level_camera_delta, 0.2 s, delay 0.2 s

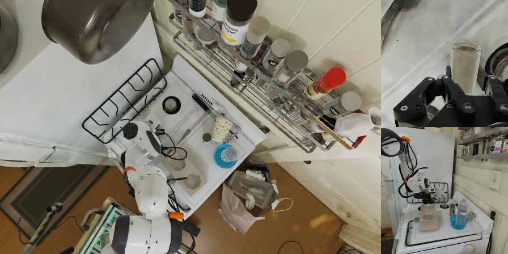R -182 1394 190, 18 98 10, -98 18 -4, 42. Camera 1422, 0 99 16, 100 0 0

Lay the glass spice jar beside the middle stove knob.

R501460481499499500460
